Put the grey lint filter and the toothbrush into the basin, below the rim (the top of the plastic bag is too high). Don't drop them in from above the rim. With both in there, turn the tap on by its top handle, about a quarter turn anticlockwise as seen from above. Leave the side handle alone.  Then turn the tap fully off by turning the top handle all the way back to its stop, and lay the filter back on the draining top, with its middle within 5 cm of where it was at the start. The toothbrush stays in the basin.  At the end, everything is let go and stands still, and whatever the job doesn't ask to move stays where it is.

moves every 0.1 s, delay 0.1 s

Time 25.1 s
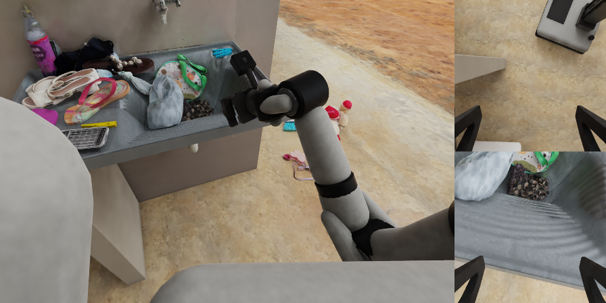C546 R505587375461557572585491552089e560597285 L387576277532594513538500407089e431492218

B517507490
B517507490
B518507490
B518507490
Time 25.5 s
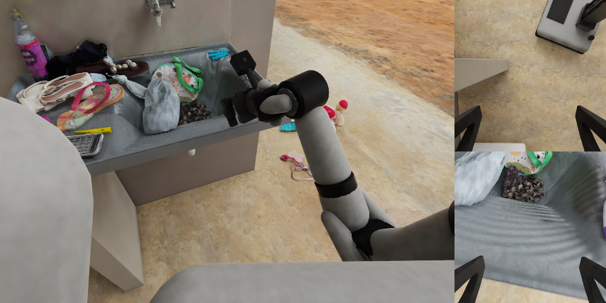C546 R507585374462557573586491551089e561595283 L387574278532594512536500407089e431491218

B518508489
B518508489
B518508490
B518507490
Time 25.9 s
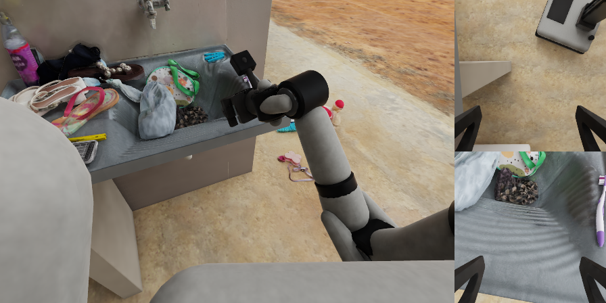C546 R507586375462557572585491552089e561595285 L388574278532594513537500407089e432491218

B518507490
B517507490
B517507490
B517507489
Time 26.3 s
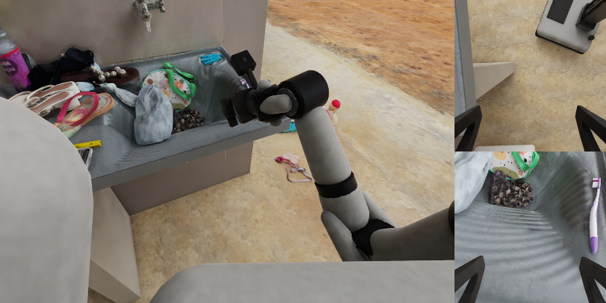C545 R505587374463557573586491551089e558597283 L385576278532594512536500407089e428492218

B518507489
B518507489
B518507490
B518507490
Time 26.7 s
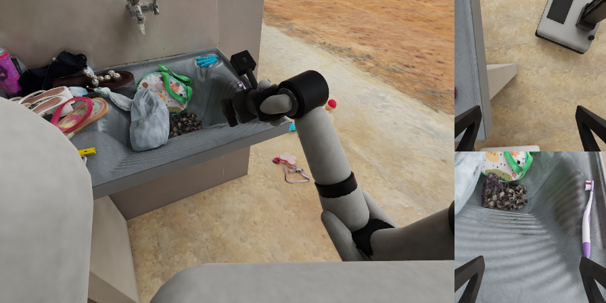C546 R506589375462557573585491551089e560598284 L387577279532594513537500407089e430494219

B518506490
B518506490
B518506490
B518506489
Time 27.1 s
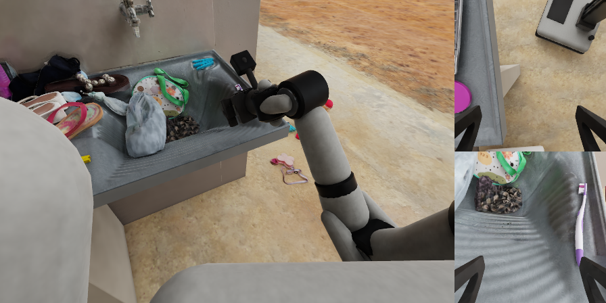C546 R505589375462557573585491551089e559599284 L386578278532594513537500407089e430495218

B518506489
B518506489
B518506490
B518506490
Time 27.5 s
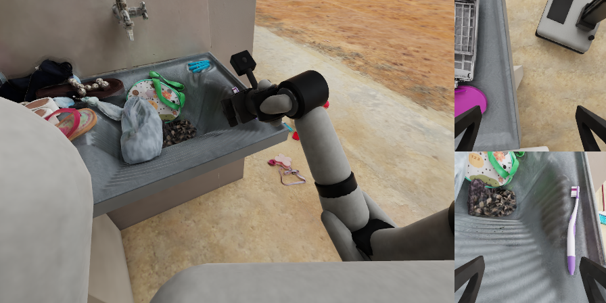C546 R509584373462557573585491551089e563594282 L390573276532594513537500407089e433490217

B518506490
B518506490
B518506490
B518506489
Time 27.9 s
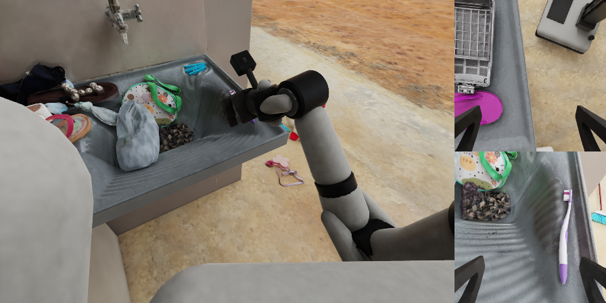C546 R506587376462557573585491552089e560597285 L387576279532594513537500407089e431492220

B518506489
B518506489
B518506490
B518506490
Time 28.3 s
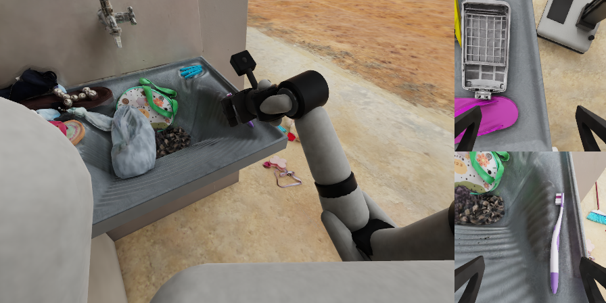C545 R503584377461557572585491552089e558593287 L385572279532594513538500407089e429489220

B518506490
B519506490
B519506489
B519506490
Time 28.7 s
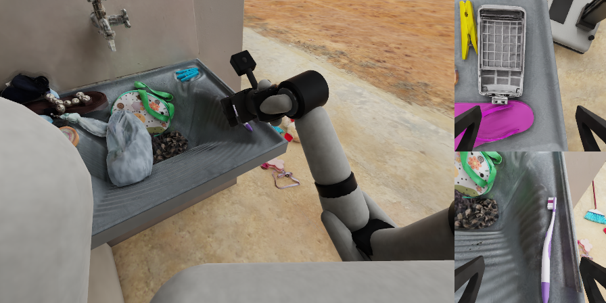C546 R505585373462557572585491552089e560595282 L387574275532594513537500407089e430490216

B518506490
B518506489
B513505493
B509503496
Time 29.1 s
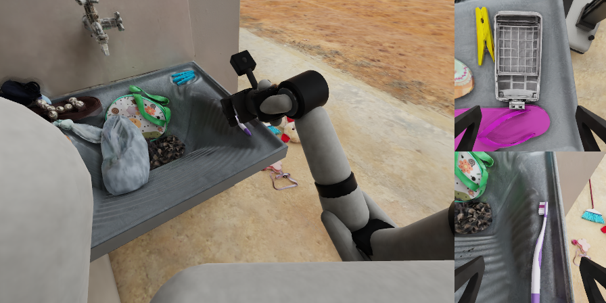C546 R504584375462557572585491552089e559594284 L386573277532594513537500407089e430490217

hold
hold
hold
hold
